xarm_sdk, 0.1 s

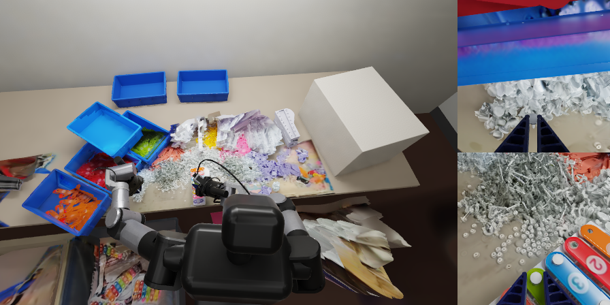R 410 234 46, 38 76 -52, 89 -45 0, 17. L 350 544 33, 3 6 -100, 88 -48 0, 10. Camera -49 38 1284, 48 0 -88, 4 -100 2
right.set_servo_cartesian([409.9, 234.3, 46.1, -179.6, -58.4, 62.7])
right.set_gripper_position(144)
left.set_servo_cartesian([349.6, 544.1, 32.6, -179.9, -4.1, 61.1])
left.set_gripper_position(79)

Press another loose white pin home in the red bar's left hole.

right.set_servo_cartesian([411.0, 232.9, 56.1, -179.8, -58.4, 62.9])
right.set_gripper_position(202)
left.set_servo_cartesian([354.4, 533.9, 58.2, -181.4, -4.7, 59.6])
left.set_gripper_position(0)
